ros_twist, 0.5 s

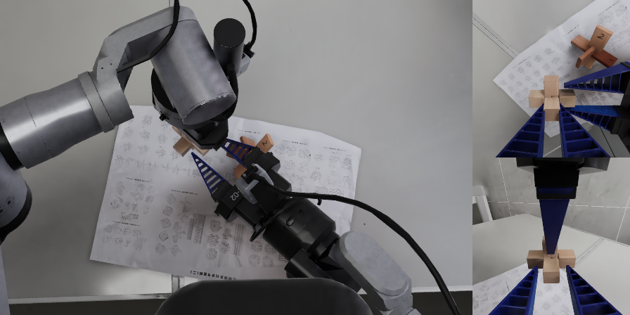R 366 33 121, 69 72 -9, 72 -69 0, 39. L 385 52 146, -1 1 -100, -69 -72 0, 19. Camera 143 -8 1129, 20 -1 -98, -3 -100 0

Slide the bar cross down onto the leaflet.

right_twist: {linear: {x: -0.050, y: -0.050, z: 0.012}, angular: {x: 0.00, y: 0.00, z: 0.00}}
right_gripper: {position: 0.040}
left_twist: {linear: {x: 0.000, y: 0.001, z: 0.000}, angular: {x: 0.00, y: 0.00, z: 0.00}}
left_gripper: {position: 0.000}
